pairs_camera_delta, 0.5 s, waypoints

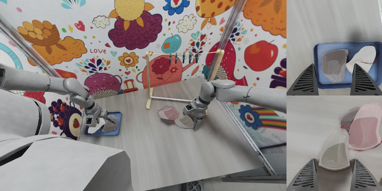R 325 175 815, -2 64 77, -31 -74 60, 119. L -261 194 830, 14 58 80, -99 2 16, 118. Base. Head 15 55. Camera 818, -14 -59 -80

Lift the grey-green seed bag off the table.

R: position x=-1 y=+2 z=+5 rotation rx=+0.2 ry=-0.2 rz=-0.1 grip=-6 | L: position x=+0 y=+0 z=+0 grip=+1 | head pan=+0.0 tilt=-0.1
